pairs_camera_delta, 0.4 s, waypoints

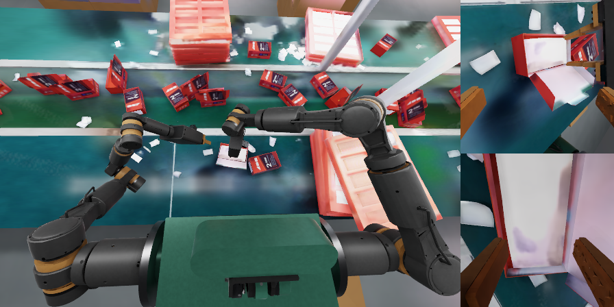R 18 -23 798, -7 40 92, -16 90 -40, 41. L -120 -46 721, 60 19 78, 79 4 -61, 72. Camera 857, 5 -31 -95

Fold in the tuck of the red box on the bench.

R: position x=+1 y=-3 z=-12 grip=-7 | L: grip=-1
